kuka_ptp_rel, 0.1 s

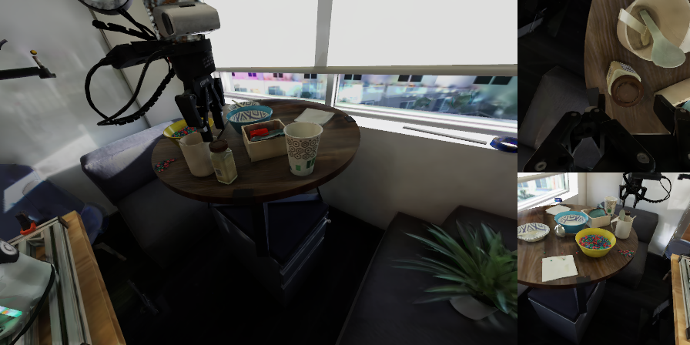R joints 16 -8 -36 -131 -6 126 43, 472 -179 138, 0 0 -100, 87 50 0, 62. Camera 278 -525 301, 53 59 -60, 68 -72 -11

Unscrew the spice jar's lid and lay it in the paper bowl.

PTP_REL {A1 0.03, A2 0.19, A3 -0.03, A4 -0.08, A5 0.11, A6 0.23, A7 -0.02}
GRIP(61.2)
